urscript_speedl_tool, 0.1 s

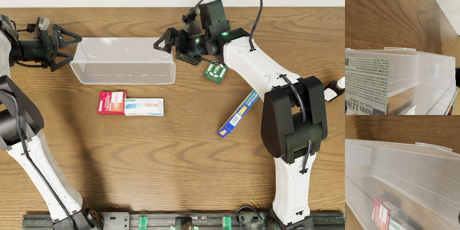R -12 660 432, -76 61 24, 64 76 12, 92. L -300 665 442, 76 52 39, 52 -85 12, 94. Camera 787, 0 95 33, 100 0 0

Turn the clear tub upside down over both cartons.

speedl(in_tool([0.003, 0.006, -0.001, 0.00, 0.00, 0.00]), a=5) # right
rq_move(7) # right
speedl(in_tool([0.000, 0.000, 0.000, 0.00, 0.00, 0.00]), a=5) # left
rq_move(1) # left
